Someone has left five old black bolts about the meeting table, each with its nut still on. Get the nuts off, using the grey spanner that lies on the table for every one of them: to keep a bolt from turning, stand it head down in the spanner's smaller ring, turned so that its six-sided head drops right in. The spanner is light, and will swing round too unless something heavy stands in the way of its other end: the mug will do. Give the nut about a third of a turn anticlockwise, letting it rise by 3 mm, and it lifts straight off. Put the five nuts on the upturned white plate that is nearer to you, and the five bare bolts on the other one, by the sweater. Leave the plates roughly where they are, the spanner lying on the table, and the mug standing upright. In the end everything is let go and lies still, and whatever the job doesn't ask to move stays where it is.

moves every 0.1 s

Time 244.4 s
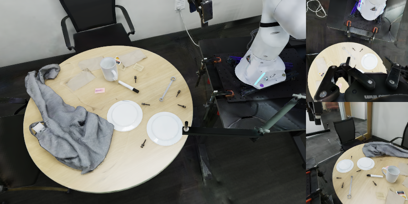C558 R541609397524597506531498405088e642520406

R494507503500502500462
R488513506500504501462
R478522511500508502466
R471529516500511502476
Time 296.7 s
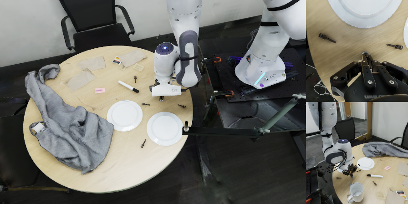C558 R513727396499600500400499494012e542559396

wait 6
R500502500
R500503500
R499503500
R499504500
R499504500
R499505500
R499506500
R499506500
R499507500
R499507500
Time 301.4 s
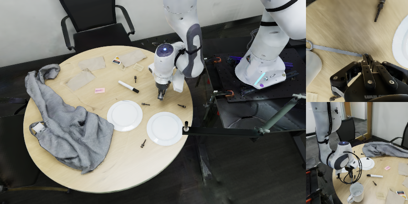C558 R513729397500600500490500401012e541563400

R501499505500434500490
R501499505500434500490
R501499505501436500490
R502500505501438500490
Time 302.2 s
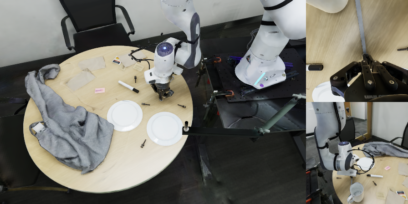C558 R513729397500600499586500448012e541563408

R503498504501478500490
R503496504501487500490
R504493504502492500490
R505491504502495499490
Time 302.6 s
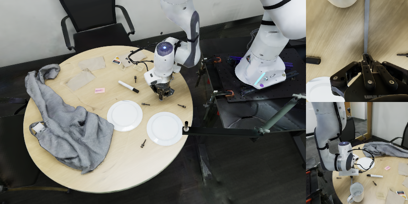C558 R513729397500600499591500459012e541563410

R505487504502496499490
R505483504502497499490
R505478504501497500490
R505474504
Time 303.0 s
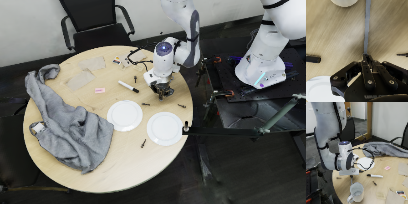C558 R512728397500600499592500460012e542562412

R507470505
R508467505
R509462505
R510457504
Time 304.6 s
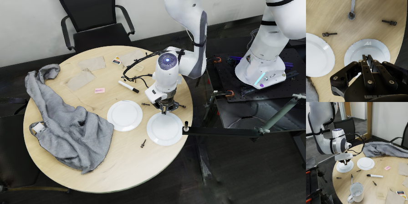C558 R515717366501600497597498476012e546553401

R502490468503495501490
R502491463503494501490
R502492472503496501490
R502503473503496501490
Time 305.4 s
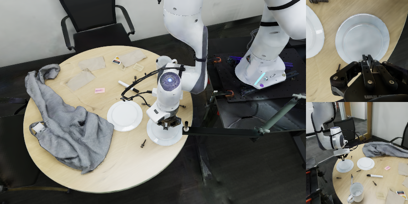C558 R517720346501600498599498485012e544557391

R498514497503498501490
R496512503503499501490
R496512506503499502490
R497511506502499502490
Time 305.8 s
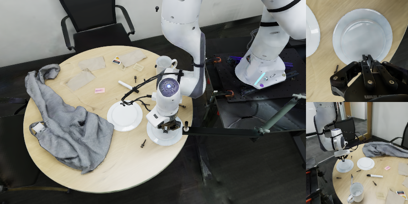C558 R517724345502600499599498485012e542561389

R498509505502499502490
R498508503
R497507502
R497507502
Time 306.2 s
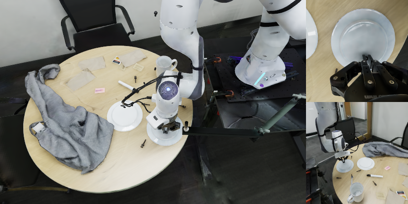C558 R517728346502600500599498485012e541564387

R497504501
R498501501
R498498501500499503490
R498497501500499503490
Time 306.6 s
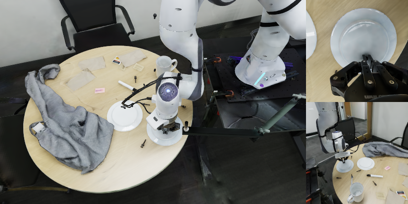C558 R517729346502600500599498485012e541565386

R498497501
R498497501
R498497501
R498497501
R498496501
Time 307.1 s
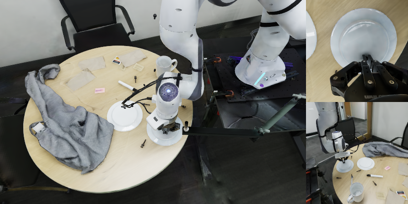C558 R517729346502600500599498485012e541565386

R498496501500498502514
R498496501500498502514
R498497501500498502513
R498497501
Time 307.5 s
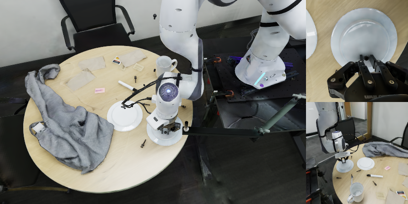C558 R516729346502600501599498486025e541565386

R498497501
R499496501
R499496501
R499496501
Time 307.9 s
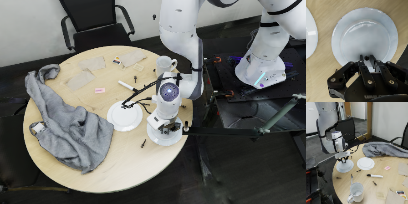C558 R516729346501600500599499487025e541565385

R499496501
R500497501
R500497501
R501488501500500500515
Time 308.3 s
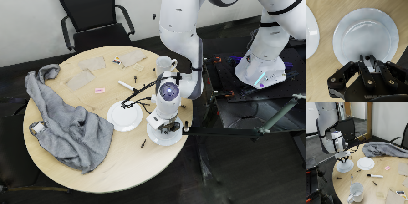C558 R515729346500600500599500486027e541564386

R502480502500500500515
R502465516500500500512
R504454531
R505460545
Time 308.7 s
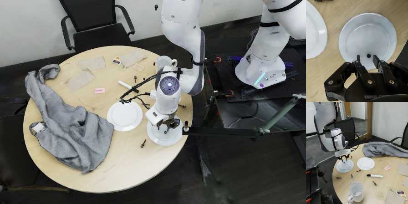C558 R513721349498600500599502486041e543559389

R506471555
R507483557500500497500
R509492540500499497500
R508497537499499497500
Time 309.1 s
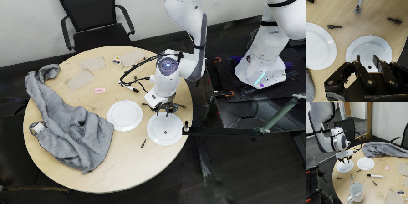C558 R513716364498600501599502485041e546552398

R506498537499498498500
R504499543
R504498535
R504498537
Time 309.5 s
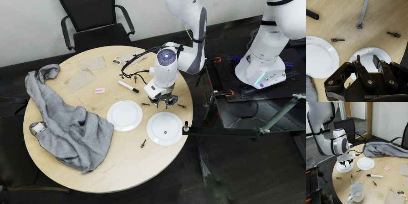C558 R513716376499600501599501484041e547552404

R503497539
R503497544
R503497535
R504503533
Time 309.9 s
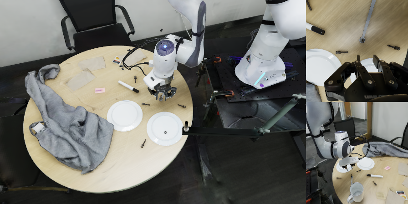C558 R512716388499600501599501484041e548551410

R504508528
R504511525
R503513521498498499500
R503513514498498498500
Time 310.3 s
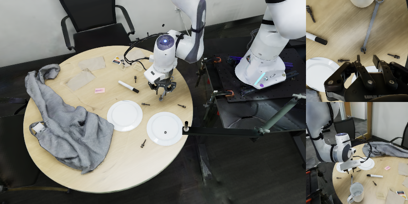C558 R512717396499600502599501484041e548552413

R502517507498498499500
R501519502498498499500
R499520499498498499500
R499521498
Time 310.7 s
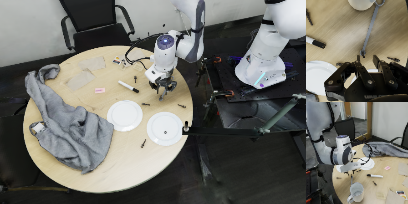C558 R513719397500600501599500485041e547553414

R498521497
R498520497
R498520498
R498517498
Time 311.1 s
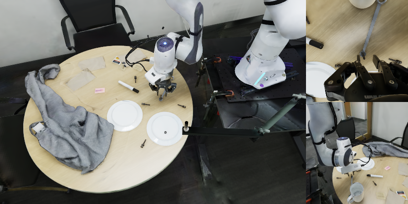C558 R513722397500600501599500486041e545556413

R498514498
R498511498
R498510498
R498508498
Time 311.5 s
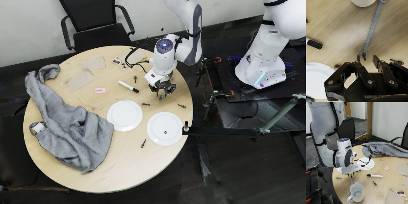C558 R513724397500600501599500486041e544558413

R499506499
R499503499
hold
hold
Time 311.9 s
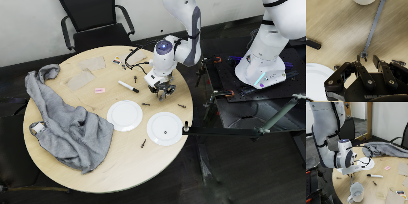C558 R512726397500600500599500486041e543560413

hold
hold
hold
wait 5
R501498501
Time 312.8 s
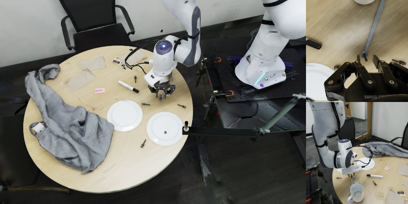C558 R512726396500600500599500486041e543560413

R501499501
R501499501
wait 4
R502499500
R502499500500499500460
R502499500500499500460
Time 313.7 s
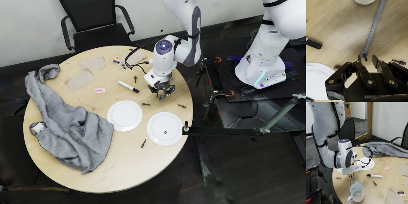C558 R512725397500600500599500486032e543560413

R501499501500500500464
R501499501500500500474
R501500501500500500484
R501500501500500500493
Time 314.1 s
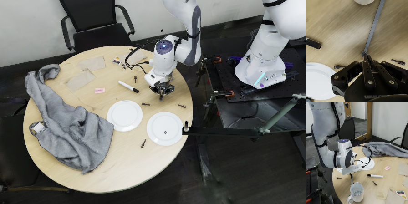C558 R513725397500600500599500486007e544559413

R500500501500500500494
R500500501500500500494
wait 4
R502497499
R504494499
R504476500
R503460500
R501463500
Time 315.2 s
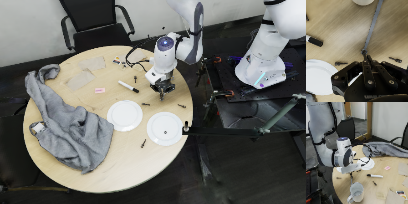C558 R513720396499600498599501487007e546556415

R503472503
R505485504
R506495502502501498494
R504500500502501498494
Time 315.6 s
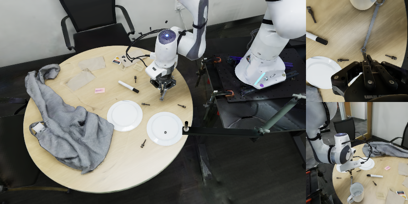C558 R513714397498600498599501487007e550550417

R502502500502501498494
hold
hold
hold
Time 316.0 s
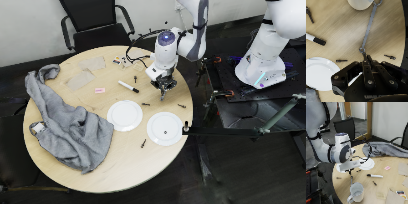C558 R514715396500600500599500486007e550550416

R498500501
R498500501
R498500501
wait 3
R493499497500503500494
R487497494500506500494
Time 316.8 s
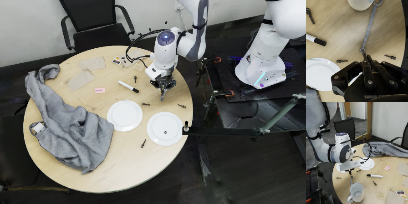C558 R513715396500600500599500485007e550550417

R474498488500512500494
R465499483500517500494
R468500484500516500494
R465503481500518500494
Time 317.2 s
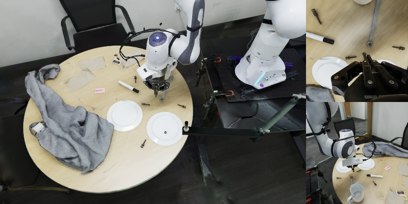C558 R504712393500600500596501472007e550550416

R463506479500521499494
R467509481499519499494
R464511479499520499494
R462512478499522499494
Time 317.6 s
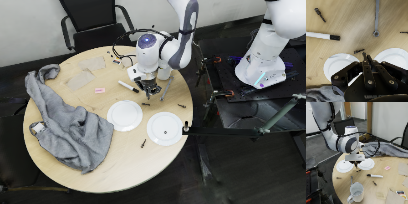C558 R494711388500600500589500455007e549551415

R466513480500520499494
R462512478500521500494
R460512476500522500494
R465512479500520499494
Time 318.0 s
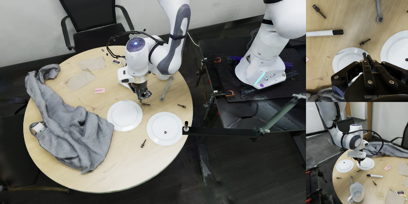C558 R484711383499600499579500438007e546555412

R462513478501521499494
R459513478501522499494
R463513481501520499494
R461514479500520499494
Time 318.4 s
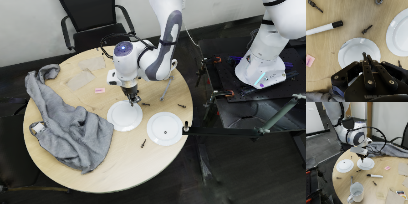C558 R474711377500600500566500425007e543559408

R459514478500522499494
R463514481500520499494
R462515481501520499494
R464516482501519499494
